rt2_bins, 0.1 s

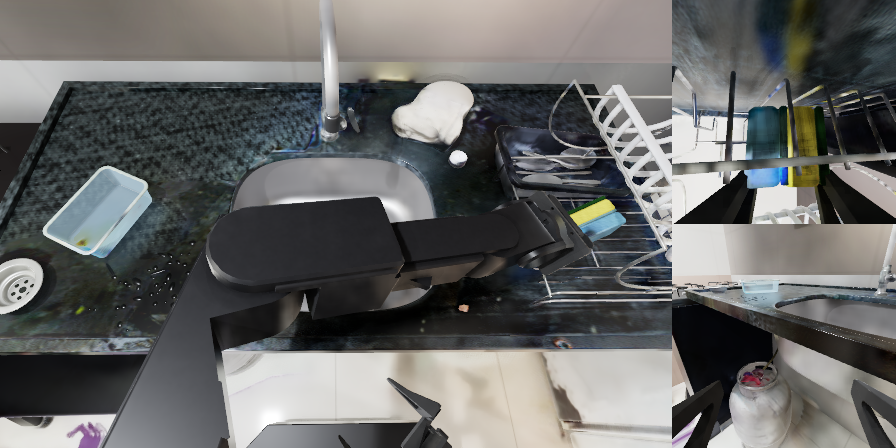R 227 -2 -8, 71 70 1, 70 -71 0, 99. L 472 -308 75, 30 -77 -56, 93 36 0, 42. Camera 235 54 553, 46 -2 -89, -1 -100 1

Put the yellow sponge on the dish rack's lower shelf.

0 128 128 128 128 128 128 2 128 128 128 128 128 128 154
